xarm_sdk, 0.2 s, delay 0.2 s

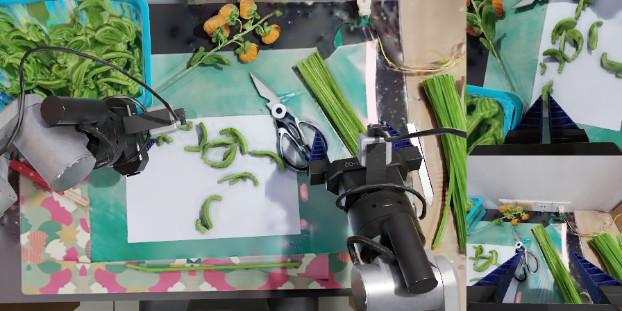R 341 -217 99, 80 12 -59, 14 -99 -1, 103. L 338 111 22, 10 -40 -91, -97 -24 -1, 12. Camera 252 -32 1020, 5 0 -100, 0 -100 0
right.set_servo_cartesian([341.2, -217.4, 99.2, -178.6, -54.0, 7.0])
right.set_gripper_position(850)
left.set_servo_cartesian([338.3, 110.6, 22.1, -179.6, -24.2, -76.3])
left.set_gripper_position(95)

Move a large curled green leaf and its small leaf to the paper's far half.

left.set_servo_cartesian([337.4, 109.8, 16.4, -179.7, -24.2, -76.3])
left.set_gripper_position(0)
